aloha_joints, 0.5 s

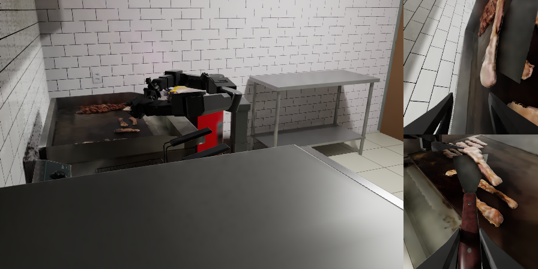R joints -87 53 82 -117 -91 -4 34, 543 -74 456, 43 77 -48, 87 -49 -1, 24. L joints 107 -55 -114 107 26 6 -8, 641 148 488, 75 -64 -16, -32 -14 -94, 45. Torso joints 100. Base. Camera 513 1984 995, -13 -93 -34, -99 14 0
[1.859, -0.953, -1.990, 1.876, 0.450, 0.107, -0.139, 0.45, -1.511, 0.919, 1.437, -2.050, -1.583, -0.074, 0.591, 0.24, 0.100, 0.000, 0.000, 0.000]

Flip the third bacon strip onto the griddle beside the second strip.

[1.763, -0.965, -1.961, 1.804, 0.223, 0.140, 0.080, 0.46, -1.511, 0.919, 1.436, -2.050, -1.583, -0.074, 0.591, 0.00, 0.100, 0.000, 0.000, 0.000]
